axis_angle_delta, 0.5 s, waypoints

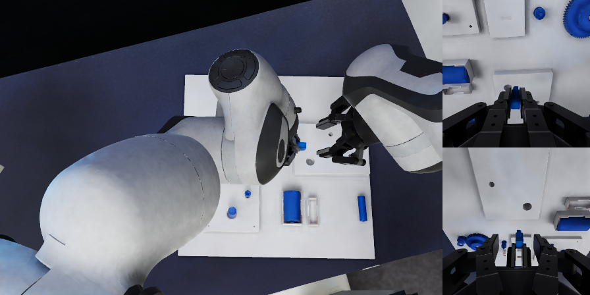R 374 -244 115, 16 46 -87, -95 32 0, 44. L 388 -188 94, -13 -34 -93, 94 -35 0, 11. Camera 166 19 990, 27 -8 -96, -28 -96 0

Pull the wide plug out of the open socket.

right position: 0.0 0.0 0.0; rotation: -0.60 0.72 0.35 0.4; gripper: 4.4
left position: 0.3 -0.6 0.3; rotation: -0.25 0.13 0.96 1.9; gripper: 0.0
